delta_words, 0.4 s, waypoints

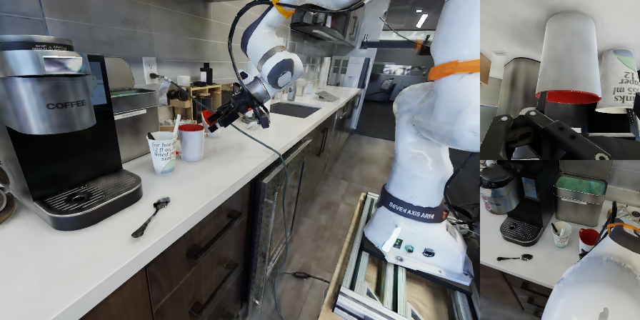R -92 217 758, -79 60 -9, 15 5 -99, 88. Camera 342, 2 41 91, 100 -6 0

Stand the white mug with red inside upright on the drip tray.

R right 7 down 44 away 14 tipnear 3 cw 5 tipleft 5
